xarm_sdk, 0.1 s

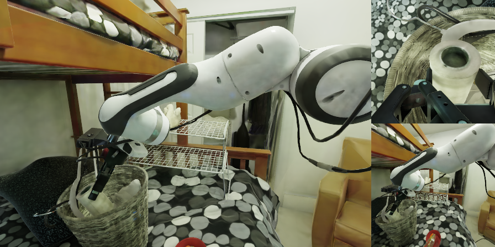R 632 526 264, 11 50 -86, 96 -28 -3, 60. Camera 57 534 590, 84 -49 -22, -50 -86 0
arm.set_servo_cartesian([631.7, 526.2, 264.0, -177.7, -30.6, 72.8])
arm.set_gripper_position(573)

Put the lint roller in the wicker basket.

arm.set_servo_cartesian([631.3, 528.1, 242.6, -175.5, -31.3, 69.8])
arm.set_gripper_position(182)
